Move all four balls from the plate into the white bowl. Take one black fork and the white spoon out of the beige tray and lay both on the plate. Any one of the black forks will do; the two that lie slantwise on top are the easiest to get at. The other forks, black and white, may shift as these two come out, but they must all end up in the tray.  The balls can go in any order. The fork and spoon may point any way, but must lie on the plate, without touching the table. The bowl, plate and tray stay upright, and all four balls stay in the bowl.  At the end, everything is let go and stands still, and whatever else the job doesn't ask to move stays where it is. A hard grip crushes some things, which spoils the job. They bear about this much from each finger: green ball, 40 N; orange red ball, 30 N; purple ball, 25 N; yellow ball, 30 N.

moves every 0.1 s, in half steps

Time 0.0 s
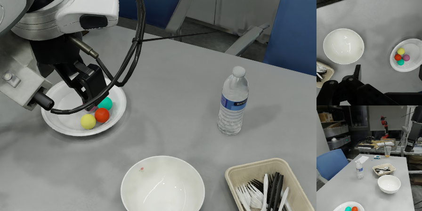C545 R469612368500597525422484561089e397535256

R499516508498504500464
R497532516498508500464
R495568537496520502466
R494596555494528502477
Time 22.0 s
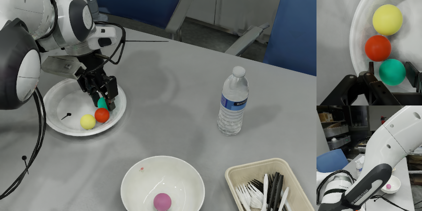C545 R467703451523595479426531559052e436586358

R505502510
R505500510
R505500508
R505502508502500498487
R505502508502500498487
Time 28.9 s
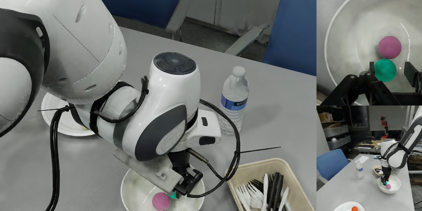C545 R509695381500600500423499564051e456547318

R505508512
R504504504
hold
R500498496
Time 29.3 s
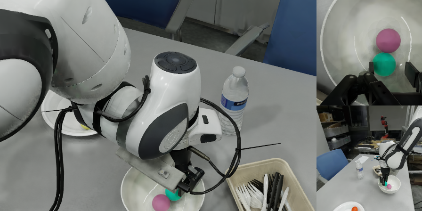C545 R510696383500600500422500562052e457549319

R498496496
R496496496
R496496496
R496496498
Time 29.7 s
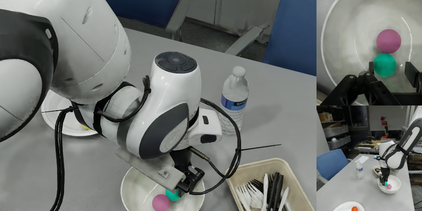C545 R510696382500600500422500563052e457549319

R496496498
R496494500
R498494500
R498494500
R498494500
R498496498
R498496498
hold
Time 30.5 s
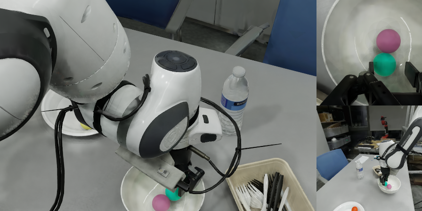C545 R510696382500600499422501563052e457548319

hold
hold
R496502498
R498502498
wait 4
R498482494
R493466491
R481430489
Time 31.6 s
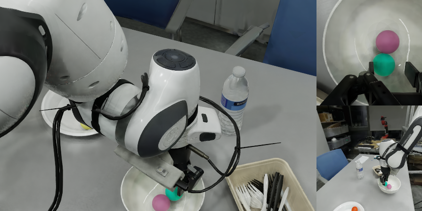C545 R509694382500600499422501563052e455547318

R471402486
R449402520498512498500
R434416549496526496500
R415448595491540491500
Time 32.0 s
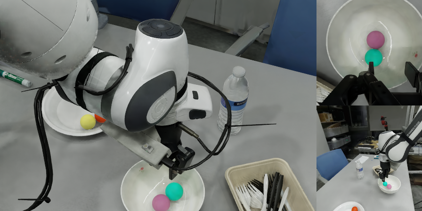C545 R505682384502600498425502566052e448541314

R404478628489550489500
R405498650485556485500
R416508661485558485500
R429518668483560483500
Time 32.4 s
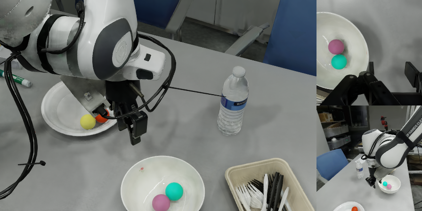C545 R485676405507599490449512585052e440543323

R437524671483562483500
R441530673483562483500
R440532677483562483500
R441546671483558483500
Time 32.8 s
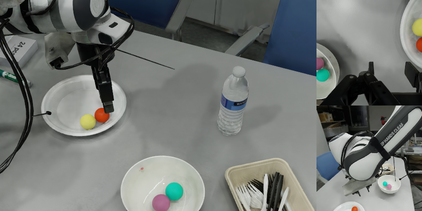C545 R472675427510597480479522595052e436553338

R441558667483556483500
R458582630487548487500
R474602598489542491500
R493596561494530494500
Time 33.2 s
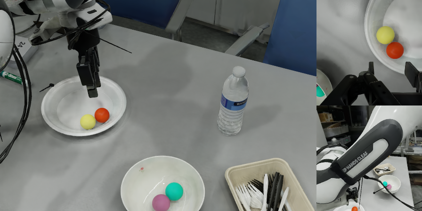C545 R464680441513595471501529596052e433570352

R507582536494522496500
R508554523496514500500
R504532520498508502500
R497520518
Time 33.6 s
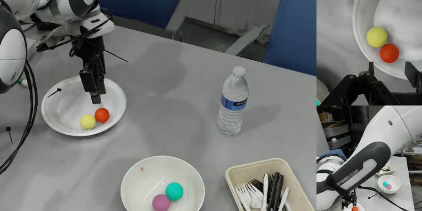C545 R465688444513594468511531595052e433580357

R493516515
R493518511
R493520509
R495520508
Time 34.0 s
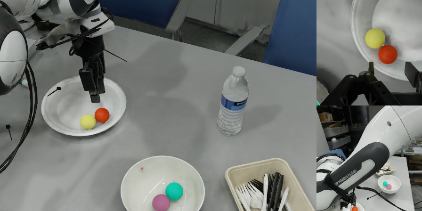C545 R465689445511594468512531594052e433581357

R499516508
R500508506
R502500504
R502496502
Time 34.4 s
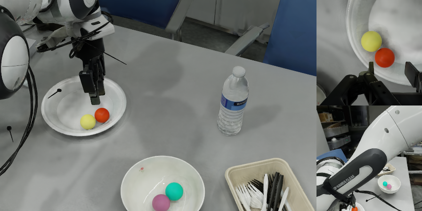C545 R464691446511594468512531594052e433584358

R502494500
R500496498
R500498496
R500498496
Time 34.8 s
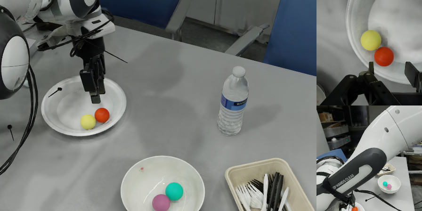C545 R465691446511594468511531594052e433584358

R500498496
R500498496
R500498496
R500498496
R500498496
R500498496
R500498496
R500498496
R500498496
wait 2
R502508496
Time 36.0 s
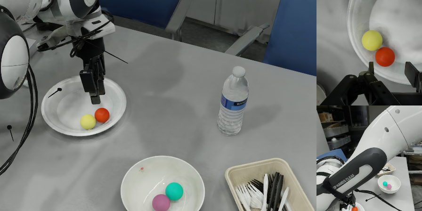C545 R465691446511594467511532594052e433584358

R502520494
R503534492
R506544494
R506542498
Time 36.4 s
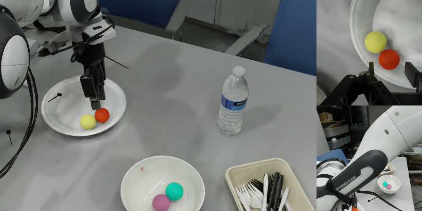C545 R465694443510593466511533594052e433583358

R506538502
R505528508
R503520512
R503516514
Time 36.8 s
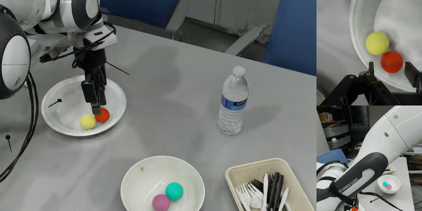C545 R465696442510593466511533594052e434584358

R503514516
R505528510
R506542504
R506548498
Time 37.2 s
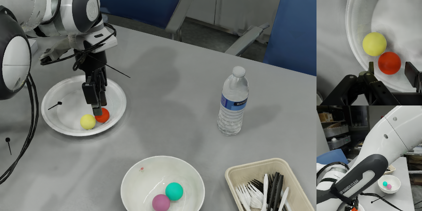C545 R465698443510594467511532594052e434584358

R506548496
R504534498
R502520502
R502508506
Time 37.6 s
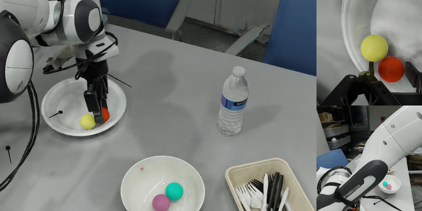C545 R466703441510594467511532594052e434586359

R502504506
R502504506
R502504506
R500504504502500500486
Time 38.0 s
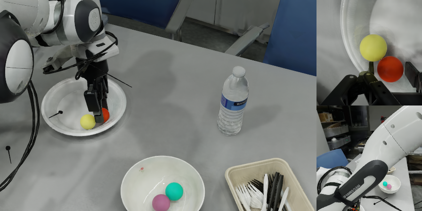C545 R466703441510594468510531594052e434586359

R500504504500500500486
R500504502500500500489
R500504502
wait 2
R498490506
R497478510
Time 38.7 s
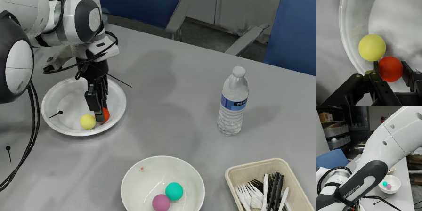C545 R466703442511594468510531595039e434586359

R493452519
R490428523
R488418521
R483418519
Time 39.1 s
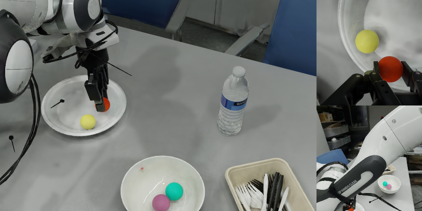C545 R466697446511595469511530595039e434586359

R483432509
R484444503
R486460497
R487472493
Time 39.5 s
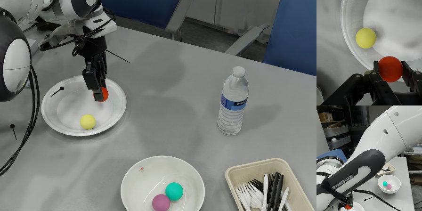C545 R466691448512595469511529595039e433585359

R487478491
R487480489
R487480489
R487480489
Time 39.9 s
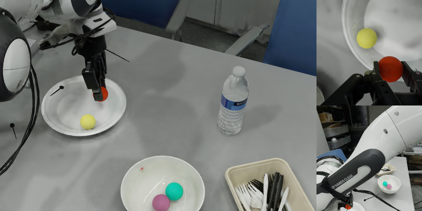C545 R466690448511594469511530595039e433585359

R489482491
R494484494
R498490494
R500496496
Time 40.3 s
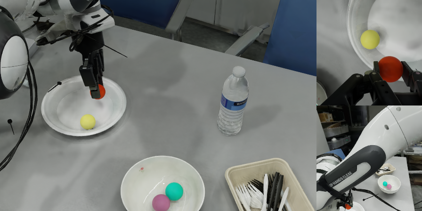C545 R464688448510594468511531594039e433584359

R502502496
R502504496
R502504496
R502504498
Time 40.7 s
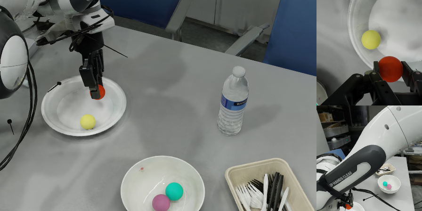C545 R464688447510594468510531594039e433584359

hold
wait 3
R502484502504500500500
R502468504
R517452481508500501500
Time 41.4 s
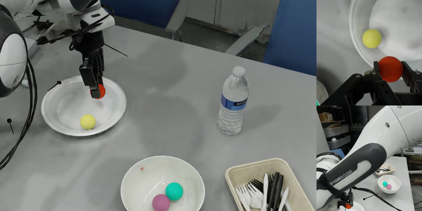C545 R464686447511594468510531595039e433582357

R533444455510500503500
R555456411514500505500
R570468372517500507500
R576482344519498509500
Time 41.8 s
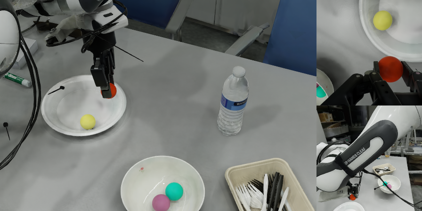C545 R474680438510596475510524596039e436568350

R573490328519498511500
R566492324519498511500
R563492327521498508500
R559492335523496506500
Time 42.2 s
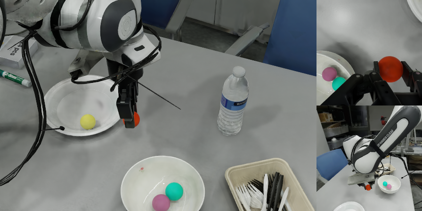C545 R489681414505598483510516598039e440552335

R560490341523496506500
R560490347523496506500
R563488353523496506500
R554498373520496504500
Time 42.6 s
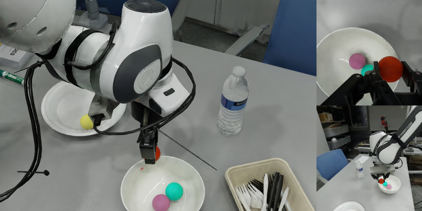C545 R500681390501600493509507599039e443542321

R544506392518494505500
R511532437512494501500
R486554473508496499500
R464564507504496500500
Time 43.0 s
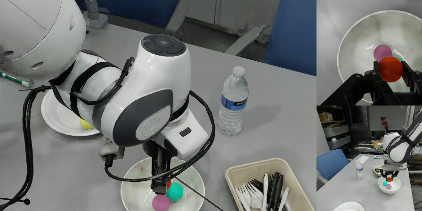C545 R503685376499600498509502600039e444540315

R458570527
R467560537
R479550538
R491534535
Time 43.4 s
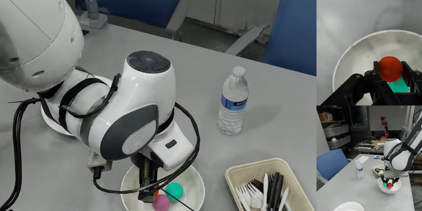C545 R497693376498600498506502600039e445542319

R500520530
R504512528504502498514
R504508528504502498514
R504508528502502498511
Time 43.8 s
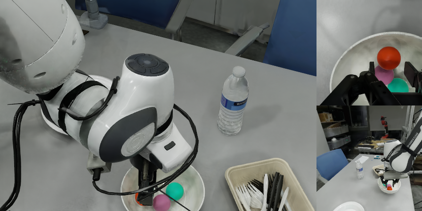C545 R497694377499600499506501600052e446543320

R504508526
R504508524
R504508520
R505506514
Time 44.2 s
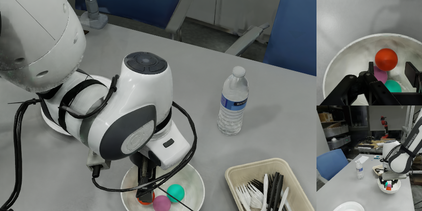C545 R497694380499600500507500600053e446544321

R504504506
R504502502
hold
R502498496
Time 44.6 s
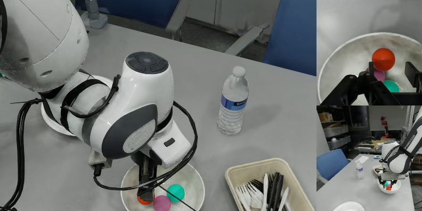C545 R498695381499600500507500600053e447544322

R500496496
R500496496
R500496496
R500496496
R500496496
R500496496
R500496496
R500496496
R500496496
R500496496
R498496496
R498496496
R498498496
R498498496
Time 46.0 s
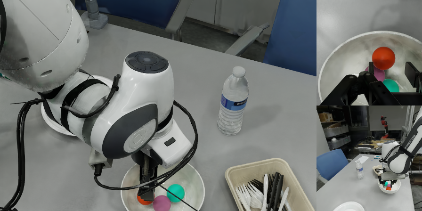C545 R498695380500600500507500600053e446544321

R498500496
hold
hold
hold
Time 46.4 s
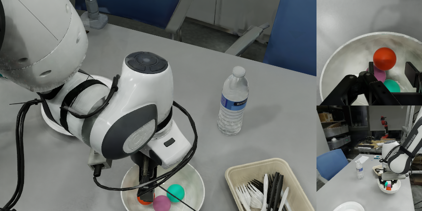C545 R498695380500600499507501600053e446544321

R508484495
R517470493
R531440490
R541414489
R525412514498504502500
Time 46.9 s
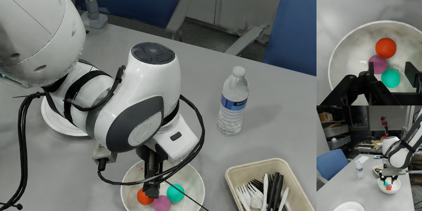C545 R501689379500600499509501600053e445542318

R505420542496510504500
R465450585492524507500
R435478619487538507500
R411500649483546509500
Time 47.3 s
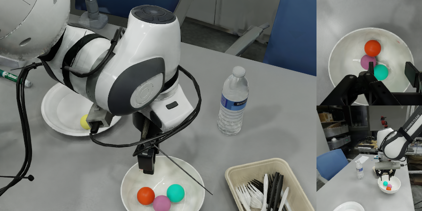C545 R499677385498600497519504598053e441539316

R403514664481552510500
R405524672481554512500
R411530673481558512500
R412532675481558514500
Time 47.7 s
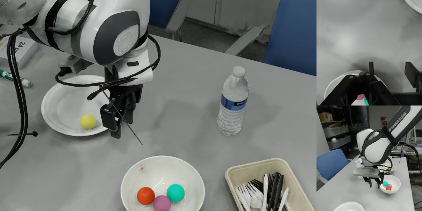C545 R481675409492599488546515587053e438546328

R412532677481560516500
R407546670483558515500
R407558664483556515500
R420578629485546513500
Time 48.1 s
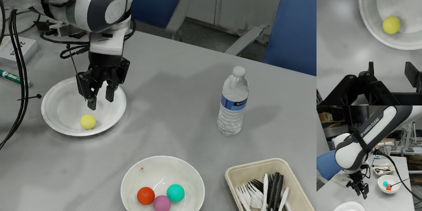C545 R467677429483597483568524569053e438557341

R435592595487540513500
R459586561491528511500
R473572540495522510500
R484548529499514510500
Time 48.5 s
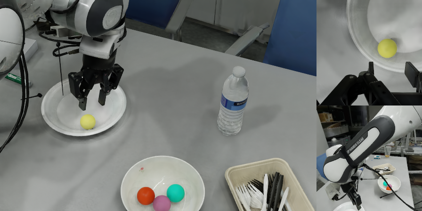C545 R461687436479596481576529558053e438567349

R486528525501508508500
R490516523501506508500
R490514521501504508500
R490516521501504508500
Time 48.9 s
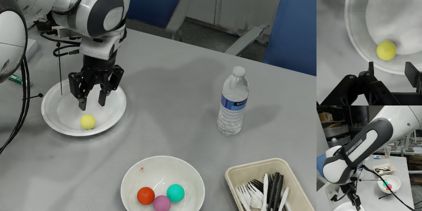C545 R461688437478596481577529557053e438569350

R489518519503504508500
R491520517502502506500
R495516510
R499508508
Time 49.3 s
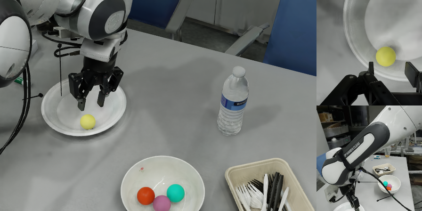C545 R460690439475595481577531555053e439571351

R498502504
R500496502
R498494500
R498494498
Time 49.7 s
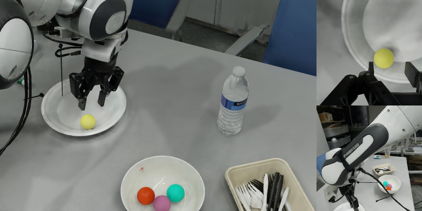C545 R460691440475595482577531556053e439572352

R498496496
R498496494
R498496494
R498498494
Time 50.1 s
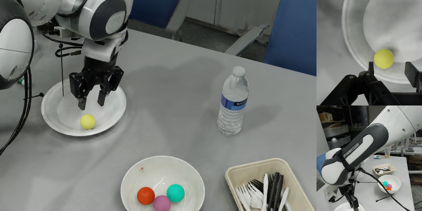C545 R460691440475595482577531556053e439572352

R498498494
R500498494
R500498494
R500498494
R500496496
R500496496
R500496498
hold
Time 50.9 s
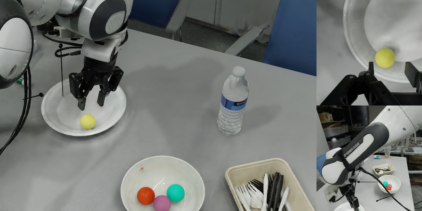C545 R460690439475595482577531556053e439571351

hold
R496512498500504500500
R494524496500508500500
R490536495500512500500
